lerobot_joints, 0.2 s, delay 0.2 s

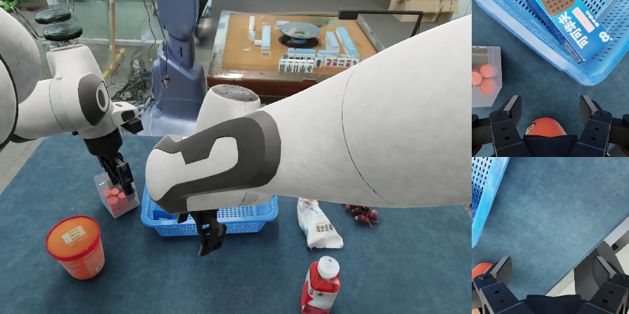R joints 24 -11 18 -146 27 139 30, 318 88 203, -7 25 -97, -80 -60 -10, 80. L joints 24 0 -16 -134 -9 127 12, 470 284 179, -11 -14 -98, -68 -71 18, 58. Camera -86 -12 771, 75 3 -66, 5 -100 2
{"right_j1.pos": 24.1, "right_j2.pos": -11.3, "right_j3.pos": 18.5, "right_j4.pos": -146.3, "right_j5.pos": 26.5, "right_j6.pos": 139.4, "right_j7.pos": 30.2, "right_grip.pos": 94, "left_j1.pos": 23.7, "left_j2.pos": 0.5, "left_j3.pos": -16.5, "left_j4.pos": -134.4, "left_j5.pos": -9.2, "left_j6.pos": 127.3, "left_j7.pos": 12.1, "left_grip.pos": 69}

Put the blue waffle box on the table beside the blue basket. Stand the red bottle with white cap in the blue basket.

{"right_j1.pos": 22.6, "right_j2.pos": -19.6, "right_j3.pos": 14.2, "right_j4.pos": -152.4, "right_j5.pos": 22.2, "right_j6.pos": 134.0, "right_j7.pos": 17.1, "right_grip.pos": 95, "left_j1.pos": 18.6, "left_j2.pos": 8.8, "left_j3.pos": -18.6, "left_j4.pos": -124.0, "left_j5.pos": -1.4, "left_j6.pos": 122.6, "left_j7.pos": -14.8, "left_grip.pos": 69}
